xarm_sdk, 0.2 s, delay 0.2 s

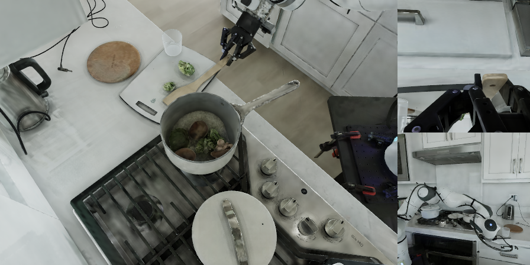R 624 -302 12, 50 50 -71, -71 70 0, 24. Camera 716 376 774, 0 -46 -89, -100 -1 0
arm.set_servo_cartesian([624.1, -301.7, 12.1, 180.0, 45.1, -134.6])
arm.set_gripper_position(237)

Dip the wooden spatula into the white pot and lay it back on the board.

arm.set_servo_cartesian([622.3, -300.3, 12.1, 179.8, 44.7, -134.5])
arm.set_gripper_position(0)
